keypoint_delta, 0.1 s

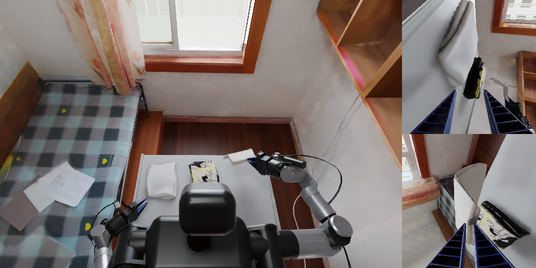R 266 1108 584, -49 61 63, 25 78 -57, 13. L -301 1271 412, 55 31 77, 11 -95 30, 46. Camera 1355, 0 83 56, 100 -1 0

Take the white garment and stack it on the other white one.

R432497502503513488497492503 L504495503504463513495539489
